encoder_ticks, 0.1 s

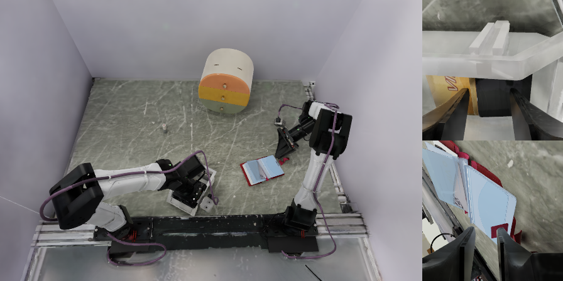R joints -17 134 94 -88 -39 -50, 289 -303 37, -27 74 -61, 21 -58 -79, 23. L joints -60 81 42 -34 14 61, 124 70 37, -6 -38 -92, -85 50 -15, 37. Camera -175 35 938, 51 -5 -86, -3 -100 4
1859,3576,3118,1051,1602,1478,23,1369,2968,2531,1662,2203,2739,37

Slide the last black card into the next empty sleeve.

1859,3576,3118,1051,1602,1478,24,1362,2964,2519,1667,2207,2724,38
